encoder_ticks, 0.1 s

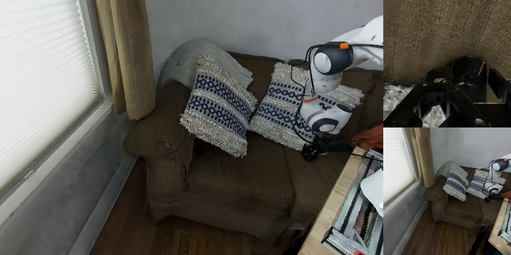R joints -20 76 -24 -105 103 158 -89, 261 -396 160, 5 -5 -100, 63 77 -1, 48. Camera 166 685 932, 56 -57 -60, -68 -73 6
1821,2916,1778,849,3221,3846,1031,48

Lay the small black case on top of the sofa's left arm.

1887,2802,1801,721,3252,3873,1005,8
